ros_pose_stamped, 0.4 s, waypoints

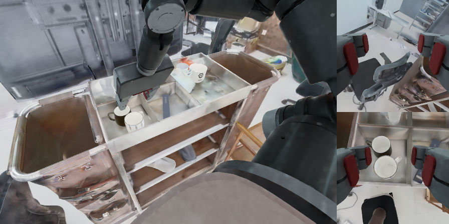R 476 -295 547, 56 -14 -82, -25 -97 0, 90. L 342 496 709, 94 0 -35, 12 -94 33, 106. Base. Head -45 45. Camera 57 -56 952, 50 -50 -71, -71 -71 1
right_pose: {position: {x: 0.4763, y: -0.2950, z: 0.5469}, orientation: {x: 0.946, y: -0.120, z: 0.298, w: 0.036}}
right_gripper: {position: 0.0903}
left_pose: {position: {x: 0.3422, y: 0.4960, z: 0.7094}, orientation: {x: 0.809, y: 0.145, z: 0.561, w: 0.101}}
left_gripper: {position: 0.1060}
base: {forward: 0.0000, left: 0.0000, turn_left: 0.000}
head: {pan: -0.788, tilt: 0.786}

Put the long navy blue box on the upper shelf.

right_pose: {position: {x: 0.4757, y: -0.4090, z: 0.5127}, orientation: {x: 0.935, y: -0.287, z: 0.199, w: 0.056}}
right_gripper: {position: 0.0901}
left_pose: {position: {x: 0.3423, y: 0.4960, z: 0.7095}, orientation: {x: 0.808, y: 0.146, z: 0.561, w: 0.101}}
head: {pan: -0.786, tilt: 0.786}
